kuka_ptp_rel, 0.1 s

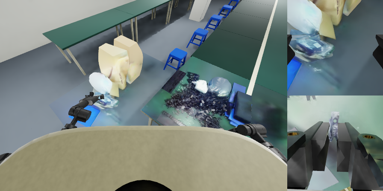R joints -121 45 102 -104 47 77 74, 245 -534 56, 0 1 -100, -95 -30 0, 8. L joints -81 -91 104 -100 20 45 -20, 608 416 186, 75 2 -66, 1 -100 -3, 78. Torso joints 309. Base. Camera 120 0 935, 54 0 -84, 0 -100 0

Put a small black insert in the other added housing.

R: PTP_REL {A1 0.75, A2 -2.68, A3 -3.26, A4 0.03, A5 0.73, A6 -1.97, A7 -8.56}
R: GRIP(3.4)
